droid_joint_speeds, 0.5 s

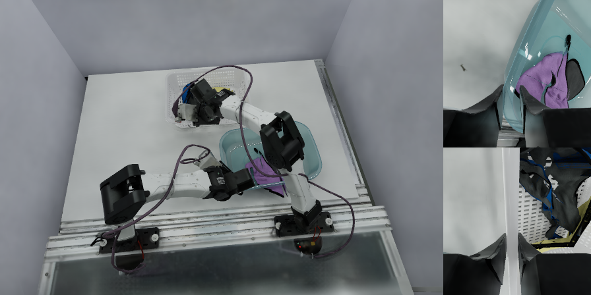R joints 38 124 104 -42 -3 -56, 421 -4 87, 33 32 -89, 94 2 35, 15. L joints -77 105 70 -41 -37 -111, 169 -62 74, 63 -6 -78, 49 -75 45, 22. Camera -182 -17 993, 46 -2 -89, -9 -100 -2

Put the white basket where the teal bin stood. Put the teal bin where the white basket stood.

[0.00, 0.01, 0.02, -0.02, 0.00, 0.00, 1.00, 0.00, 0.00, 0.00, 0.00, 0.00, 0.01, 1.00]
